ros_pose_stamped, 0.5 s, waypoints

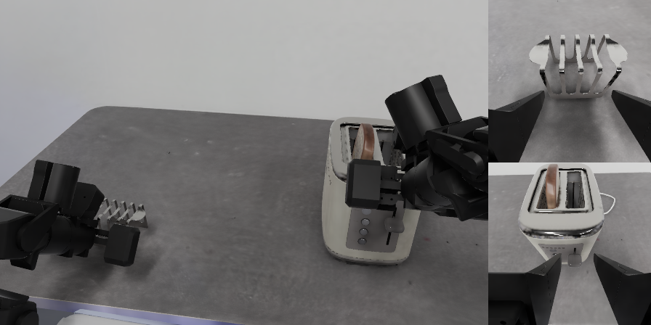R 229 -225 185, 75 1 -66, 0 -100 -2, 40. L 245 263 33, 75 -11 -65, -14 -99 0, 86. Camera -320 -71 547, 85 13 -50, 15 -99 0
right_pose: {position: {x: 0.2295, y: -0.2249, z: 0.1851}, orientation: {x: -0.912, y: 0.003, z: -0.410, w: 0.008}}
right_gripper: {position: 0.0404}
left_pose: {position: {x: 0.2453, y: 0.2635, z: 0.0334}, orientation: {x: 0.907, y: -0.062, z: 0.415, w: 0.030}}
left_gripper: {position: 0.0860}

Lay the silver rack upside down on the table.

right_pose: {position: {x: 0.2295, y: -0.2248, z: 0.1849}, orientation: {x: -0.912, y: 0.003, z: -0.409, w: 0.008}}
right_gripper: {position: 0.0399}
left_pose: {position: {x: 0.2326, y: 0.2658, z: 0.0604}, orientation: {x: 0.908, y: -0.061, z: 0.413, w: 0.033}}
